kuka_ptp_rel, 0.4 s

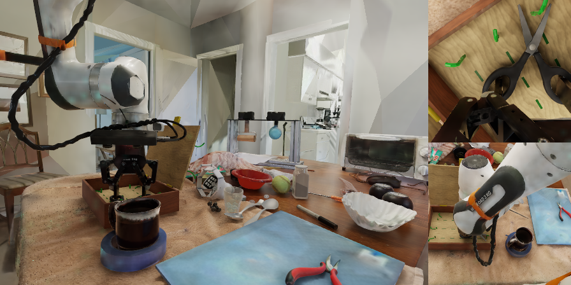R joints -22 13 39 -150 -26 158 -14, 390 158 35, -1 -2 -100, -82 57 0, 61. Camera 166 -401 233, 68 73 -9, 74 -68 3

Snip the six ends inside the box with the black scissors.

PTP_REL {A1 0.12, A2 0.02, A3 -0.04, A4 0.03, A5 -0.06, A6 -0.01, A7 0.08}
GRIP(61.4)
